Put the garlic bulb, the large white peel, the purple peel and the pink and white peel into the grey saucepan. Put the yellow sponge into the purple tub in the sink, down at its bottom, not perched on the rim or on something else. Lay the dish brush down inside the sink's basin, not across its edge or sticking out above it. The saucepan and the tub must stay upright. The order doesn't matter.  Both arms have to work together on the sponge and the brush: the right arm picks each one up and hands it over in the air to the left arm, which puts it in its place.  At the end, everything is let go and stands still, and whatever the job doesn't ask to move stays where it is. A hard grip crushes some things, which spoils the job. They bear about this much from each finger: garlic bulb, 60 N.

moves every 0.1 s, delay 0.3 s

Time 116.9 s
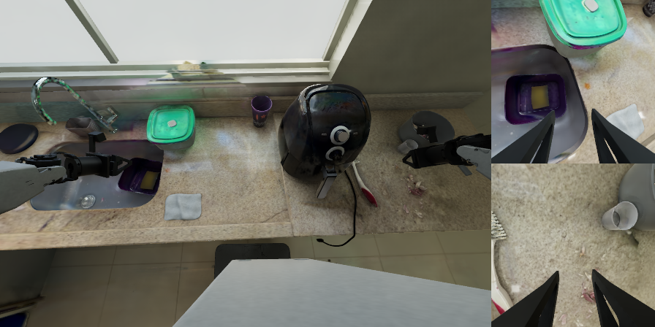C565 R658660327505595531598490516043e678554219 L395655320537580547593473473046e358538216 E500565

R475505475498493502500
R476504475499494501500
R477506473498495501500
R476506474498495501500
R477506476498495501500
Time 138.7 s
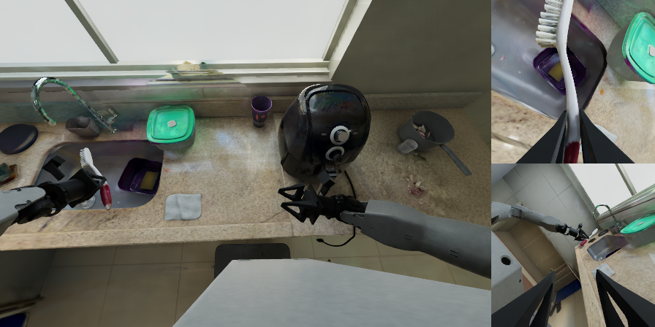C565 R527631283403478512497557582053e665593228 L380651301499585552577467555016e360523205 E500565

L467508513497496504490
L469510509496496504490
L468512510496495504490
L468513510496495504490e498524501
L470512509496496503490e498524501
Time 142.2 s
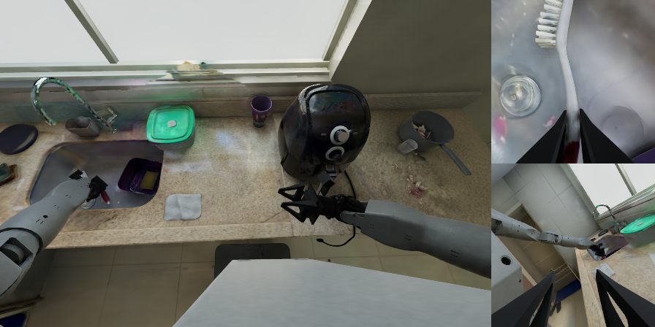C565 R527631283403478512497557582053e665593228 L324727315468591525563501577016e379605229 E500565

L500506502
L501506502
L501503502
hold
L499497501
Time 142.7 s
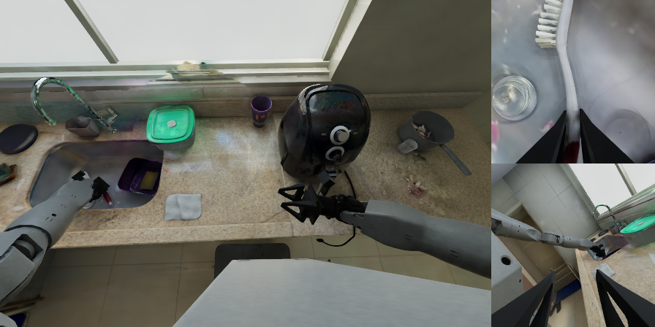C565 R527631283403478512497557582053e665593228 L324730315468591525563501577016e382608231 E500565

L498496501
L498497501
L498498500
L499498501
L499497500
L499498500
hold
L500499499500500500525
L501499500500500500525
L500499500500500500521
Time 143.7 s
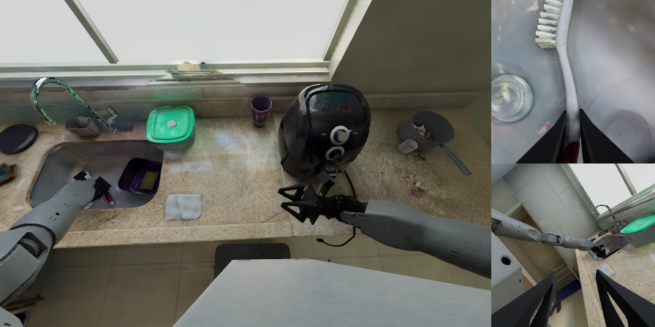C565 R527631283403478512497557582053e665593228 L324731316468591525563501577016e383609232 E500565

hold
hold
hold
hold
L501487499
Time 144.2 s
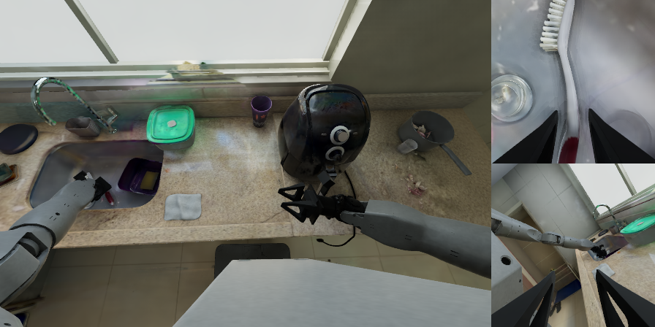C565 R527631283403478512497557582053e665593228 L324731316468591525563501577039e382608231 E500565

L502474498
L500459497
L494451493
L492448491
L495448492
L499450494
L500451494e482463480
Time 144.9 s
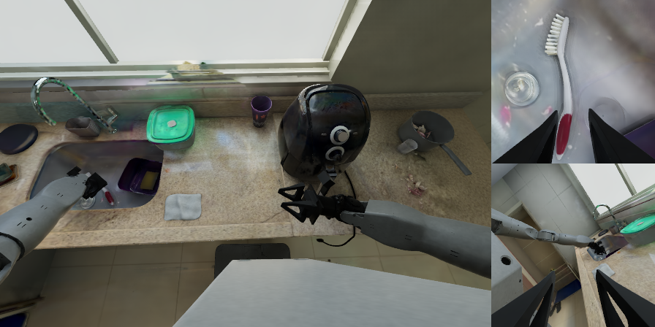C565 R527631283403478512497557582053e665593228 L327714316468591525563500578039e372595223 E500565

L499450494e484463481
L501451491
L501453487
L498451491
L497453496
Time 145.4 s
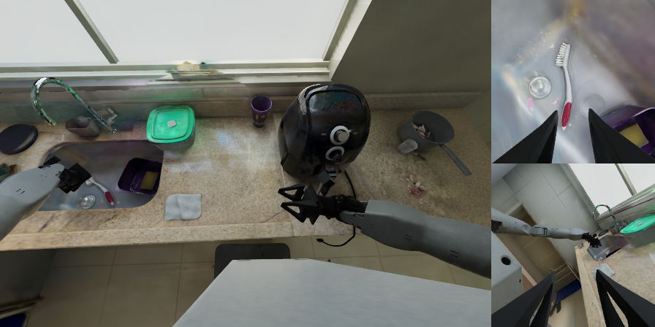C565 R527631283403478512497557582053e665593228 L329690316469591527563499577039e363577215 E500565

L497456498
L498468497
L499477497
L499489497
L500497497
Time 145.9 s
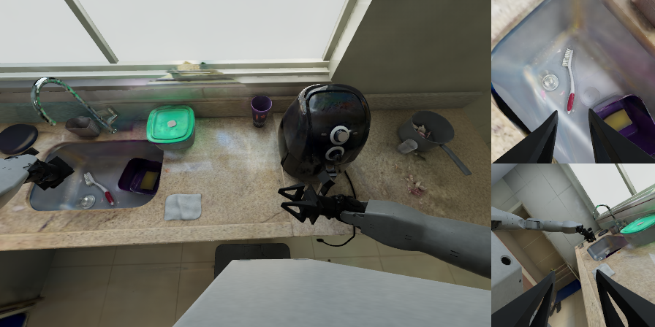C565 R527631283403478512497557582053e665593228 L328672314468591526563500577039e359560212 E500565

L500501497
L501501498
L501501498
L500500498
hold
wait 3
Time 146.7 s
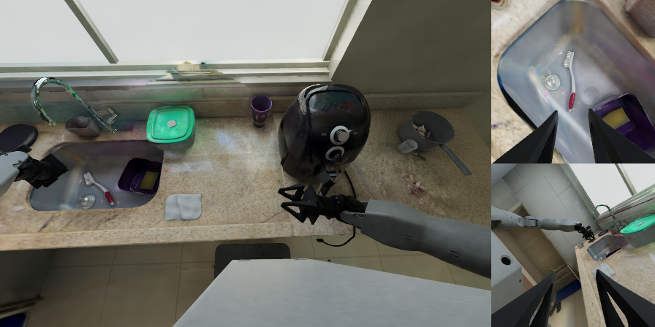C565 R527631283403478512497557582053e665593228 L328668313468591526563501577039e358555212 E500565

hold
hold
hold
hold
hold
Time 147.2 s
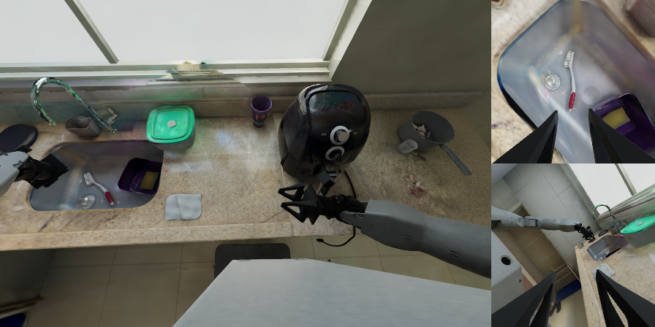C565 R527631283403478512497557582053e665593228 L328668313468591526563501577039e358555212 E500565

hold
hold
hold
hold
hold
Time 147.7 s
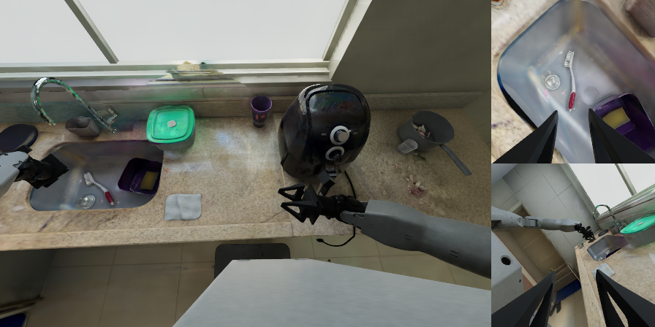C565 R527631283403478512497557582053e665593228 L328668313468591526563501577039e358555212 E500565

done
